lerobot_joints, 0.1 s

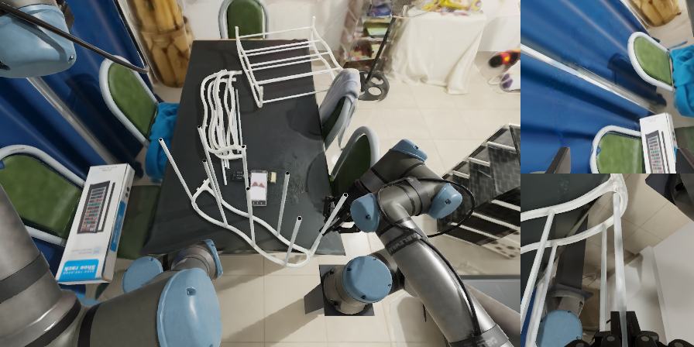R joints -70 -48 -137 -99 135 68, 127 -202 243, -42 58 -70, -81 -58 1, 9. L joints -69 -66 -68 -89 109 39, 349 386 742, 54 53 -65, 1 -78 -62, 88. Camera -117 -17 972, 52 0 -86, 0 -100 0
{"right_j1.pos": -70.0, "right_j2.pos": -48.2, "right_j3.pos": -137.3, "right_j4.pos": -99.5, "right_j5.pos": 134.7, "right_j6.pos": 68.4, "right_grip.pos": 10, "left_j1.pos": -69.2, "left_j2.pos": -66.1, "left_j3.pos": -68.5, "left_j4.pos": -89.1, "left_j5.pos": 109.3, "left_j6.pos": 39.2, "left_grip.pos": 100}

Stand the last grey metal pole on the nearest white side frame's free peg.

{"right_j1.pos": -70.8, "right_j2.pos": -48.9, "right_j3.pos": -137.0, "right_j4.pos": -99.7, "right_j5.pos": 134.4, "right_j6.pos": 67.4, "right_grip.pos": 0, "left_j1.pos": -69.2, "left_j2.pos": -66.1, "left_j3.pos": -68.5, "left_j4.pos": -89.1, "left_j5.pos": 109.3, "left_j6.pos": 39.2, "left_grip.pos": 100}
